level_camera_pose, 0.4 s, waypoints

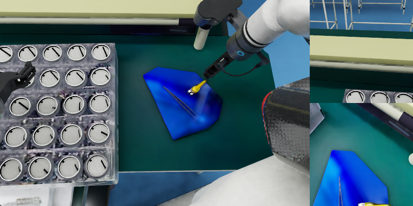R 167 595 340, -15 97 18, 75 -1 66, 25. L -273 508 284, -11 58 81, 99 1 13, 62. Camera 700, 4 92 39, 100 -4 0
R542649335485597518575499566025 L432627321489558581599501513062

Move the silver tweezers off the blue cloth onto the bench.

R526655320500600500572500569025
